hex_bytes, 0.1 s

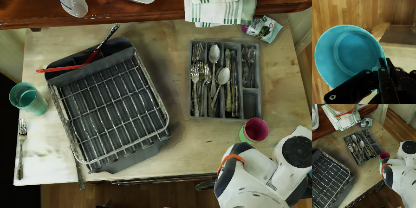R 400 939 104, 29 96 3, -95 29 -6, 3. Camera 1022, 0 95 30, 100 0 0

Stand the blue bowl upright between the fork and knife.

8028018097F27FC80AFF4
